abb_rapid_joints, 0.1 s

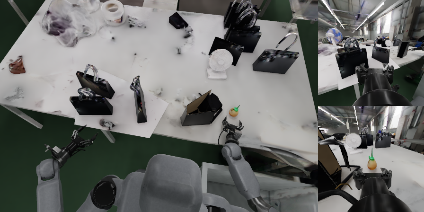R joints -61 29 12 108 71 -15 35, 583 -402 57, 89 -14 -43, -16 -99 0, 88. L joints 127 -60 -95 -116 -54 10 51, 297 450 175, 89 -36 -29, -37 -93 1, 88. Camera -3 -5 1269, 43 8 -90, 19 -98 0
T_ROB_R: MoveAbsJ [-61.4,28.6,11.9,108.4,70.8,-14.5,35.2], vmax, fine, tool0;
T_ROB_R: g_MoveTo 87.8;
T_ROB_L: MoveAbsJ [126.6,-59.6,-95.0,-116.3,-54.1,9.8,51.5], vmax, fine, tool0;
T_ROB_L: g_MoveTo 87.8;

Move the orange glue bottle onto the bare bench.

T_ROB_R: MoveAbsJ [-55.9,32.1,9.0,102.7,68.4,-16.1,32.5], vmax, fine, tool0;
